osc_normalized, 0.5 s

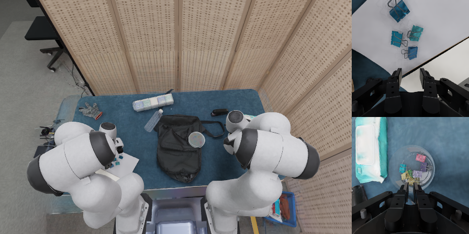R 417 -365 96, 20 -25 -95, -95 17 -25, 10. L 227 428 56, -33 28 -90, -84 -53 14, 34. Camera -96 2 1160, 51 0 -86, 0 -100 0

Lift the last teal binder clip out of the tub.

[0.048, -0.198, -0.116, -0.143, -0.158, -0.155, 0.76, 0.005, 0.000, 0.296, 0.000, -0.004, -0.001, 0.21]
